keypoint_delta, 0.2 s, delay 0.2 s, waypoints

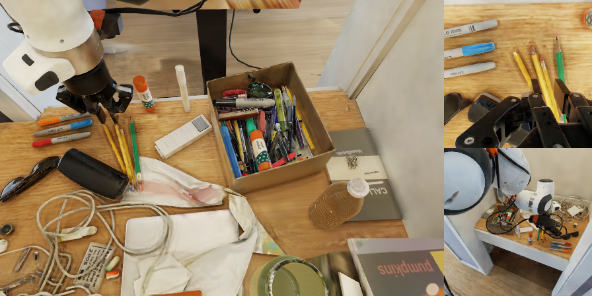R -235 475 315, -6 100 0, 100 6 7, 22. Camera 553, 0 89 45, 100 0 0

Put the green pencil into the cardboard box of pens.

R512491510504502502512499513
